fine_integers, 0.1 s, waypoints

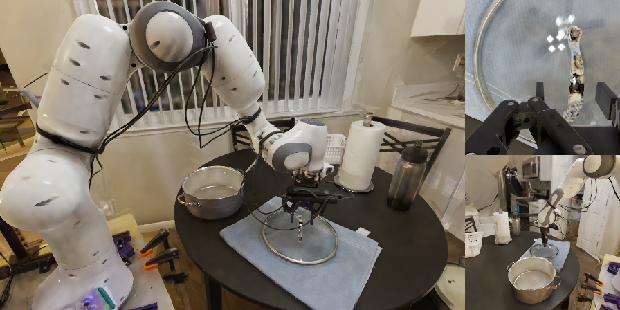R 590 -125 70, 1 0 -100, -70 71 -1, 58. Camera 75 -513 610, 49 76 -43, 83 -55 -3
58957,-12514,7049,-11811,28958,-69,5765

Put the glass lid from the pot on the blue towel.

58671,-12467,14670,-11814,29069,-105,8837
